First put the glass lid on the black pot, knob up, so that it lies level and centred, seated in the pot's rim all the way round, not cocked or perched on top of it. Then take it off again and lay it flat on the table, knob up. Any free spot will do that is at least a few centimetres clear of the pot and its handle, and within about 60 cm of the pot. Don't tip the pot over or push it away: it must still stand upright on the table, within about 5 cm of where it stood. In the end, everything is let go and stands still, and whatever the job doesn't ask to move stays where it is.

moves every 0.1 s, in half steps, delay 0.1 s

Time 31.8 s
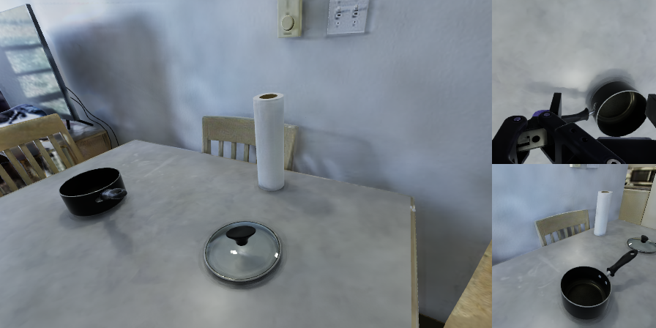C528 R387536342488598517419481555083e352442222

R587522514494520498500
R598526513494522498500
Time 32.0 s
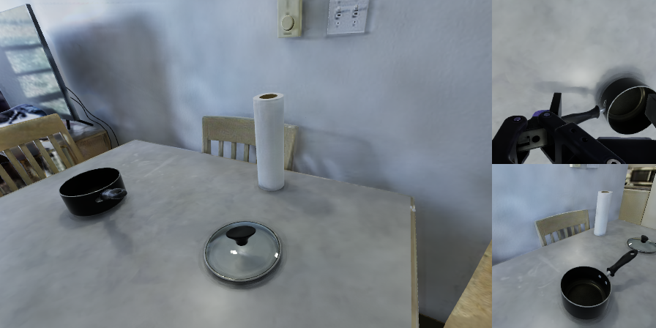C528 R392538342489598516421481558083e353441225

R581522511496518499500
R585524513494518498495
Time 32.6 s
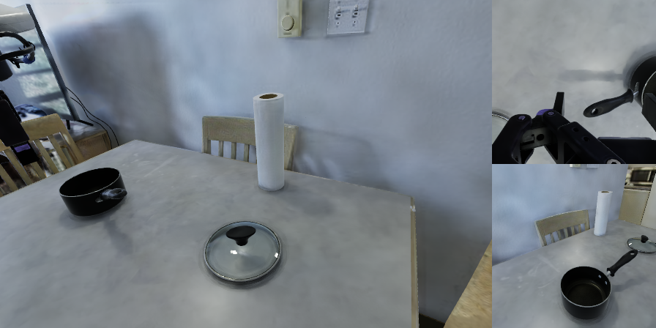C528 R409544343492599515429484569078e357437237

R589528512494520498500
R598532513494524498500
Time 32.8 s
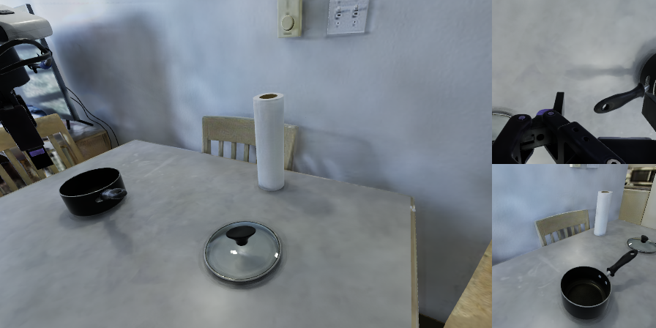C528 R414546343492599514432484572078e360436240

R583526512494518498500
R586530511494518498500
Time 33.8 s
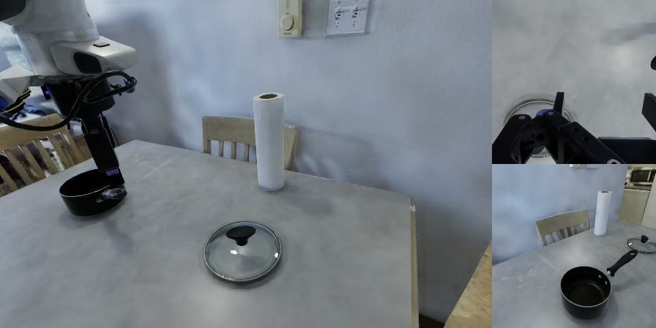C528 R441557345495599510451489586078e374436260

R588536510494520498494
R596538511493522495500
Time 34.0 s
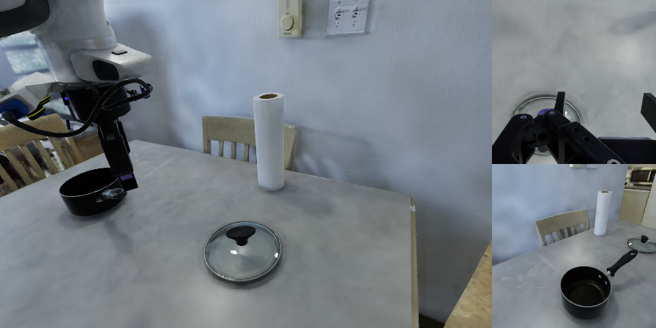C528 R446560346496600509454490588074e378437264

R583532508495518496500
R584536508495518496500
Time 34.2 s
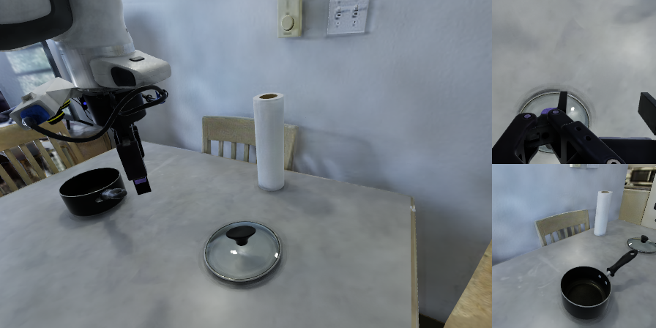C528 R452562346496600508459491591071e381439267

R588538510494520498500
R596542511493522497500
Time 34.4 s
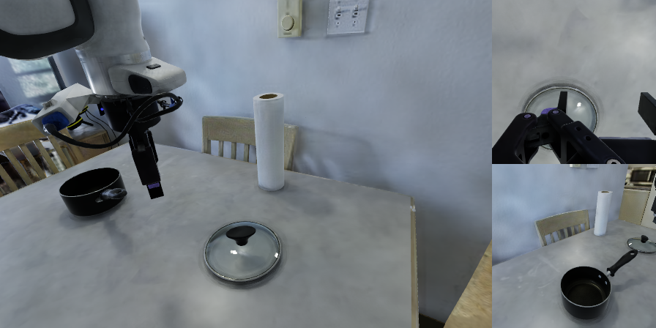C528 R457565346497600507462493592071e384440271

R582534510495518496500
R583538508495520496500
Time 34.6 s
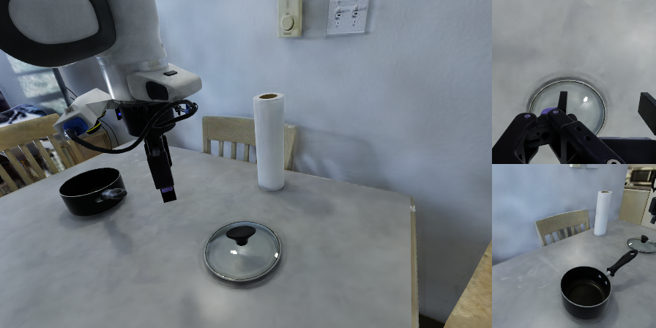C528 R462568347497600506467494594071e388442274

R586540509495520496500
R593544508493522495500
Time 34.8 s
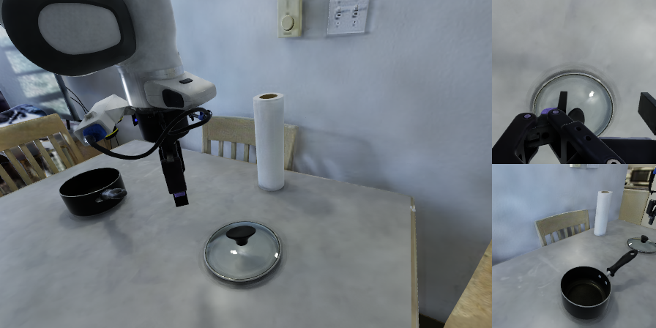C528 R467571347498600505471495596071e391444277

R578536508495518496500
R580542509494518498500
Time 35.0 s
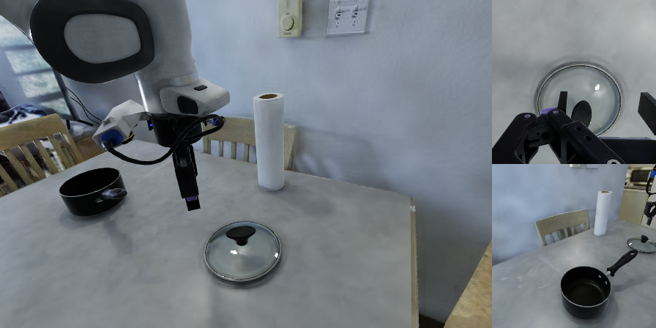C528 R473574347498600504476496597071e395447280

R582546510494520498500
R583548508494522498500
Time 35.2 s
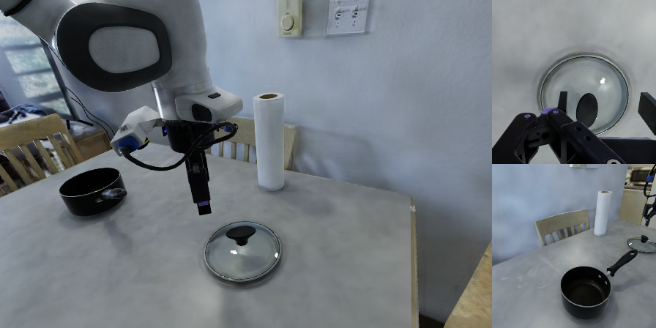C528 R477577347499600502480497598072e398449283

R574544507494518498500
R560542506496514499494
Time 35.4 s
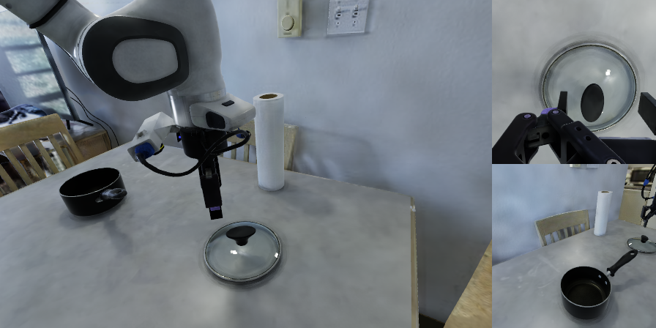C528 R483580348499600501484499599072e401453286

R547536507498508499494
R538532508
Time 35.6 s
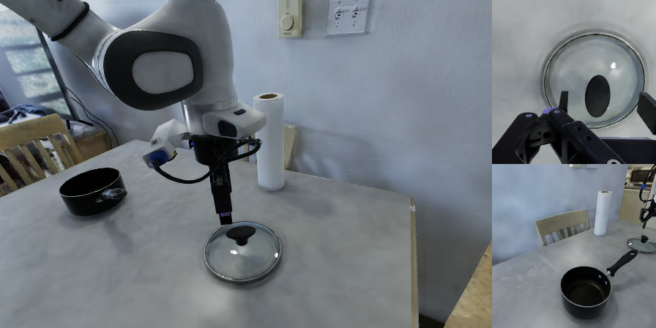C528 R486584348500600500487500599068e404456289

R531526508
R529520507
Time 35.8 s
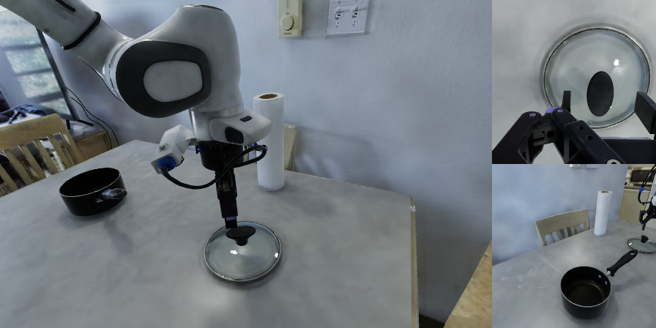C528 R488586348500600499487501599065e406458290

R525516507
R523514507
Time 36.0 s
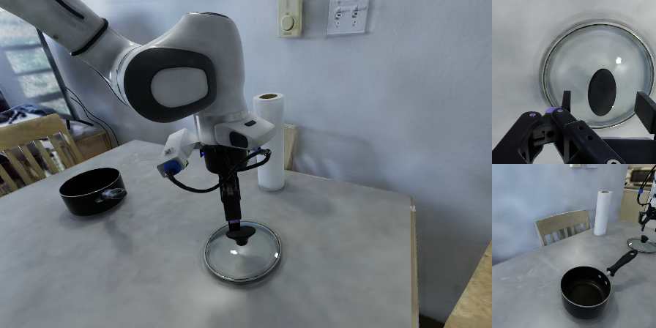C528 R490588348500600499487501599065e407459291

R523514507
R521514506
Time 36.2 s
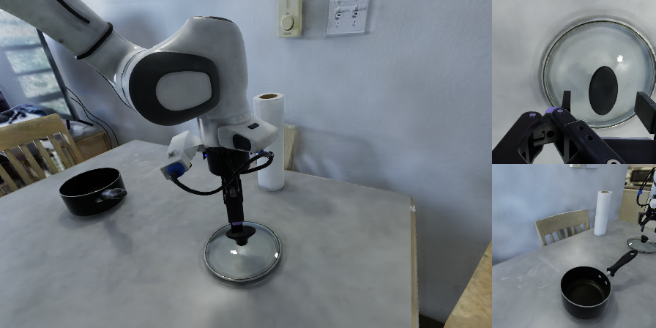C528 R491589348500600498488502599065e408460292

R519512507
R516506508
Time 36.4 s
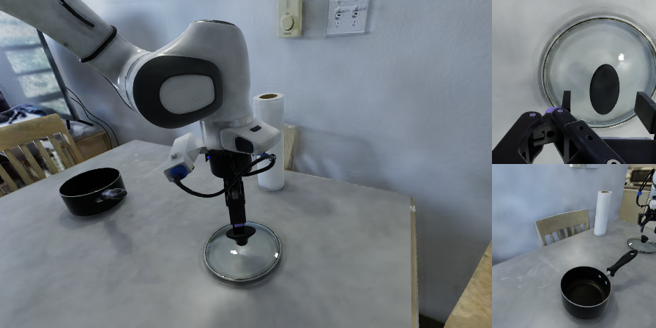C528 R491591348500600498488502599065e409461292

R512502507
R512498507
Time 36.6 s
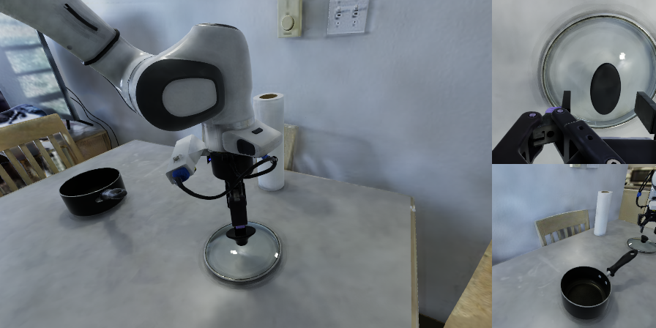C528 R492591348500600498488502599065e409462293

R511498506
R509498505
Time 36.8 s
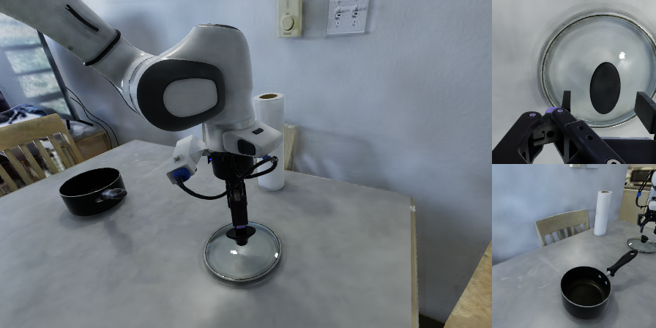C528 R492591348500600498488502599065e409462293

R507498505
R505500504
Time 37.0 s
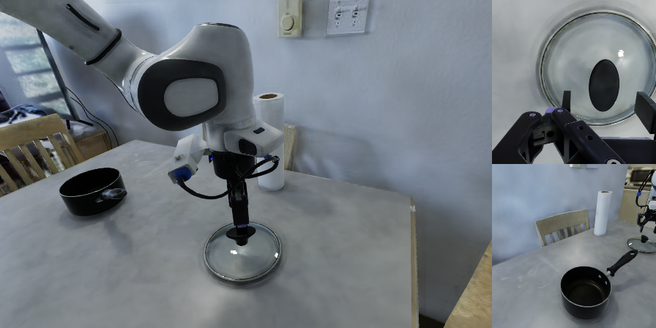C528 R493591348500600499489501599065e410462293

hold
hold
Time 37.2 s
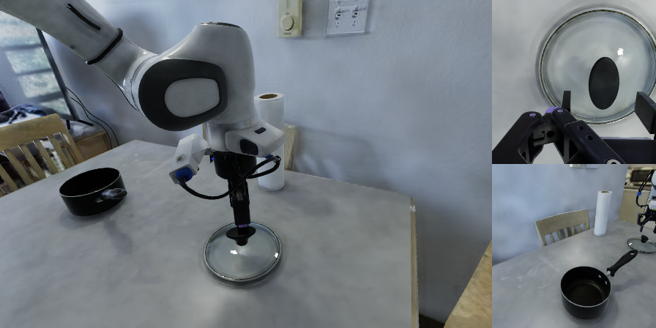C528 R493591348500600500489500599065e410462293

hold
hold
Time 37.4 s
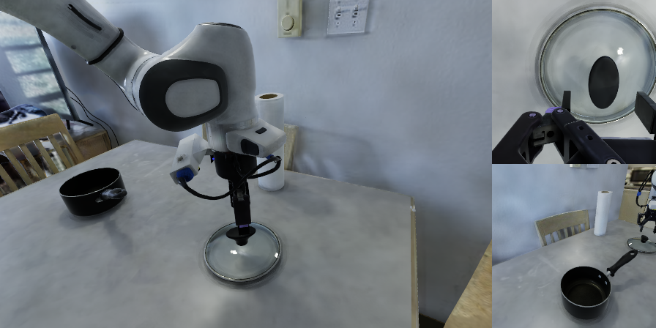C528 R494591349500600500489500599065e410462293

hold
hold
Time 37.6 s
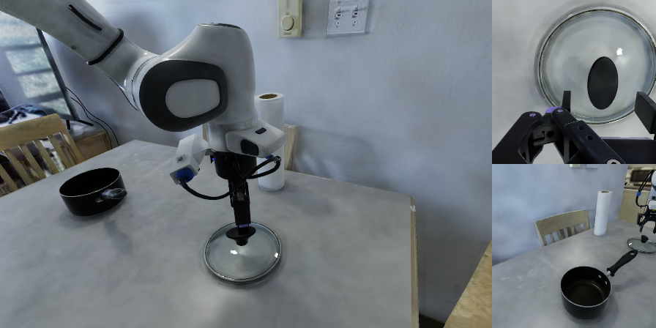C528 R493591349500600500489500599065e410462293

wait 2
R496518500
R490538503500498500500
R490552503500496500500
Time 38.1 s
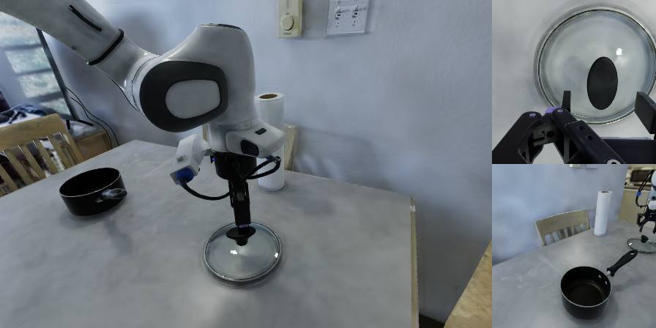C528 R493592349500600500489500599065e410463293

R492558499
R493552497
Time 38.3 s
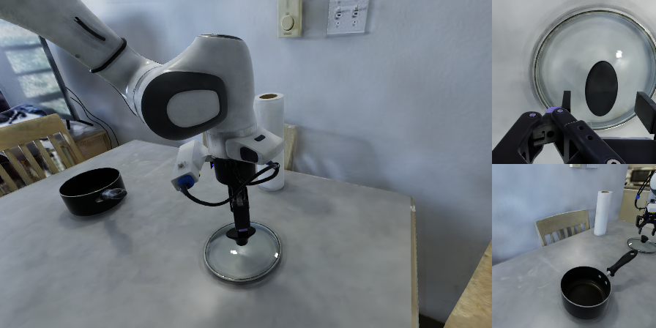C528 R493596350500600500488500599065e411464294

R497540497
R497528497
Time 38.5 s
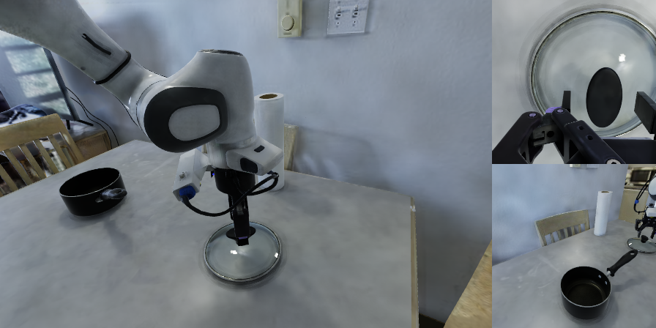C528 R492600349500600500487500599065e412466295

R498520499
R500510500500498500460
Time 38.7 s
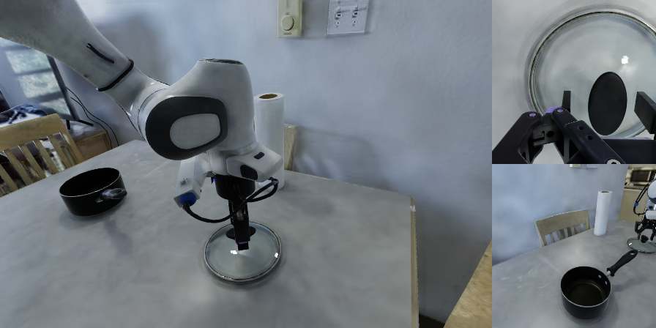C528 R492602349500600500487500599065e413467296

R500504500500498500460
R500500500500498500460
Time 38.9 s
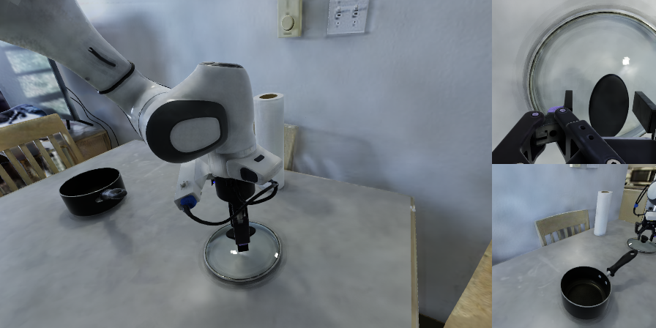C528 R492603349500600500487500599057e413468296

R500500500500500500460
R500500500500500500460
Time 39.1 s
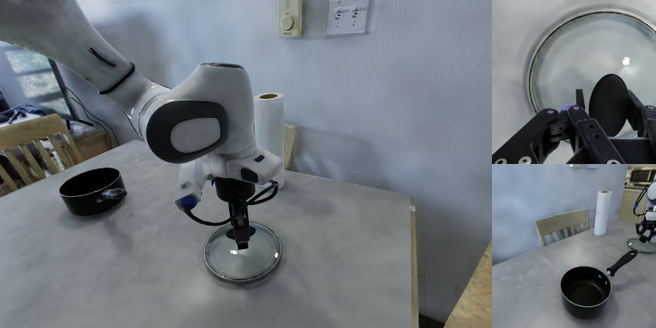C528 R492603349500600500486500599040e413468296

R500500500500500500463
R500500500500500500463
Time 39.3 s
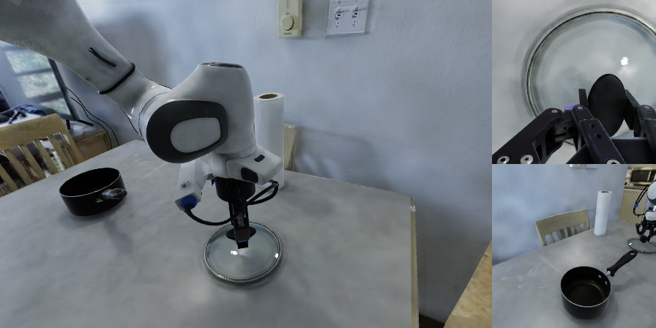C528 R492603349500600500486500599037e413468296

R500500500500500500463
hold
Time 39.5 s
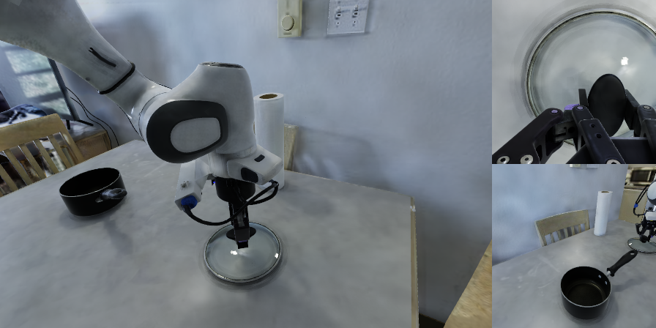C528 R492603349500600500486500599037e413468296

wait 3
R497478501
R495456502
R472420513
R447384523
R413362533
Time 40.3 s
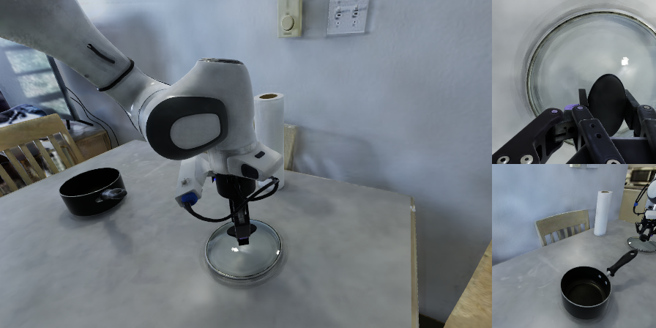C528 R492600351501600501486499599037e412466295

R418386520
R403388514493502502490
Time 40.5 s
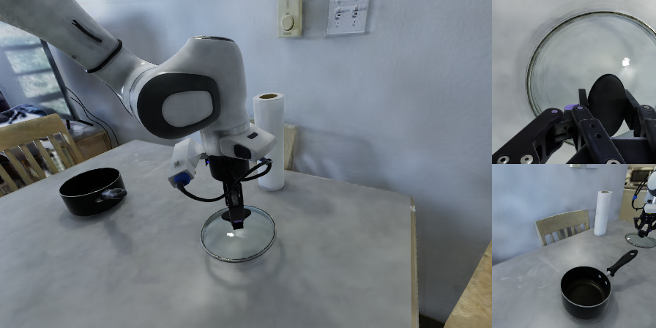C528 R489592356500600503485497599037e409463294

R392396508489504502490
R380394512487504501490
